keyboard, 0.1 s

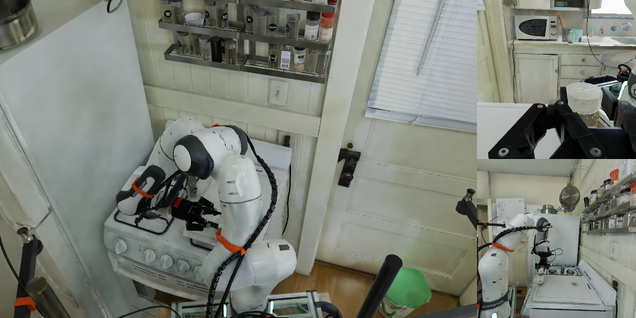R -72 1056 830, 95 6 -31, -31 0 -95, 43. Camera 1236, 0 68 73, 100 0 0

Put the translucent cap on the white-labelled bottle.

> x40
